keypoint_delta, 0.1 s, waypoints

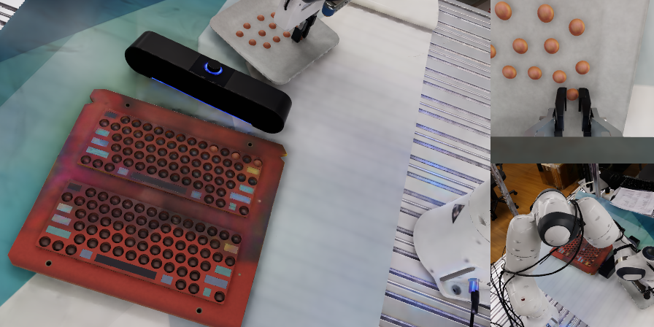R 244 715 712, 0 100 -1, 69 1 72, 14. Camera 733, 15 87 48, 98 -18 0

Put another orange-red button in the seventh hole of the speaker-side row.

R496453492503501504497500497
